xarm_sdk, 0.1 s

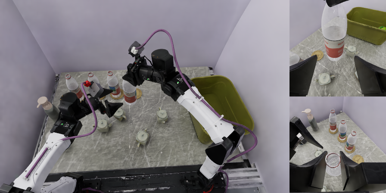R 367 40 416, 51 83 -23, 85 -52 0, 28. L 316 100 326, 56 -83 -5, -83 -56 -1, 84. Camera -124 -5 955, 57 -4 -82, -6 -100 0
right.set_servo_cartesian([367.1, 40.3, 415.8, -180.0, -77.0, 58.4])
right.set_gripper_position(281)
left.set_servo_cartesian([315.8, 99.9, 325.8, -172.7, -87.1, -63.1])
left.set_gripper_position(841)

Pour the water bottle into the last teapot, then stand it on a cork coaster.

right.set_servo_cartesian([367.2, 40.4, 415.8, -180.2, -77.0, 58.7])
right.set_gripper_position(234)
left.set_servo_cartesian([315.7, 99.7, 325.7, -173.1, -87.1, -62.8])
left.set_gripper_position(848)
